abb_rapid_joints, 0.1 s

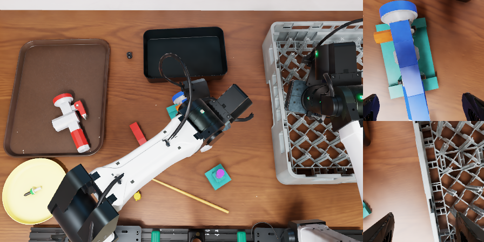R joints 6 79 80 -64 4 14, 322 -236 243, 44 -3 -90, -16 -99 -4, 53. L joints -50 101 82 -55 -19 -62, 300 -8 160, 44 1 -90, 24 -96 11, 71. Camera 29 38 898, 34 1 -94, 1 -100 0
T_ROB_R: MoveAbsJ [5.9,79.4,79.6,-64.4,4.1,14.5], vmax, fine, tool0;
T_ROB_R: g_MoveTo 52.5;
T_ROB_L: MoveAbsJ [-49.6,100.7,82.4,-54.8,-19.0,-61.7], vmax, fine, tool0;
T_ROB_L: g_MoveTo 71.0;

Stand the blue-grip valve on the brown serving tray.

T_ROB_R: MoveAbsJ [5.9,79.9,79.2,-64.6,4.1,14.5], vmax, fine, tool0;
T_ROB_R: g_MoveTo 53.3;
T_ROB_L: MoveAbsJ [-52.0,106.8,85.9,-58.3,-28.8,-74.2], vmax, fine, tool0;
T_ROB_L: g_MoveTo 71.6;
